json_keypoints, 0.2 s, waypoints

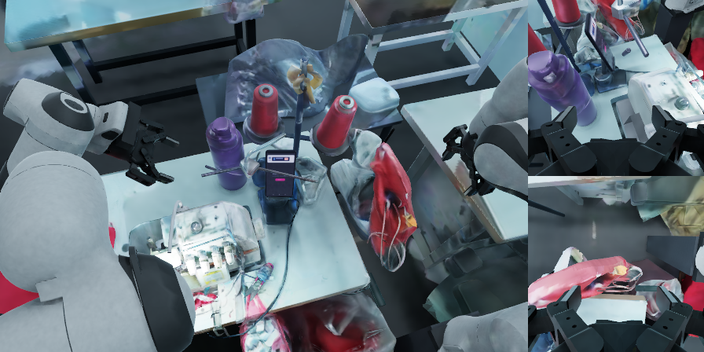R 334 -347 320, 0 -2 -100, -100 -4 0, 85. L 544 259 308, -16 -68 -72, -96 29 -6, 85. Camera 53 176 1048, 47 -13 -87, -27 -96 0
{"right": {"points": [334.1, -344.3, 440.3, 386.2, -345.1, 320.1, 281.3, -349.3, 320.6]}, "left": {"points": [563.8, 340.3, 393.4, 494.2, 273.9, 304.6, 594.5, 243.7, 310.5]}}

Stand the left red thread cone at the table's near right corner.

{"left": {"points": [579.6, 314.5, 408.3, 513.0, 246.2, 318.5, 614.9, 221.1, 323.5]}}
